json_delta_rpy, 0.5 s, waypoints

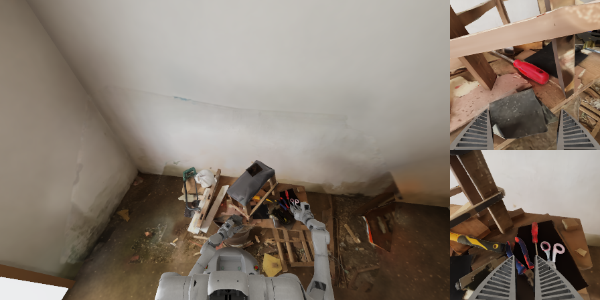R 547 -481 160, 74 8 -67, 6 -100 -5, 28. L 484 -54 22, 64 -50 -59, -64 -76 -5, 102. Camera -67 -17 1460, 68 4 -73, 1 -100 -4

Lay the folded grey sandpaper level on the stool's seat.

{"right": {"position": {"x": 0.1, "y": 0.3, "z": 0.1}, "grip": 0.24}, "left": {"position": {"x": -47.6, "y": 63.7, "z": 85.2}, "rotation": {"roll": -1.8, "pitch": -0.1, "yaw": -2.0}, "grip": 0.81}}
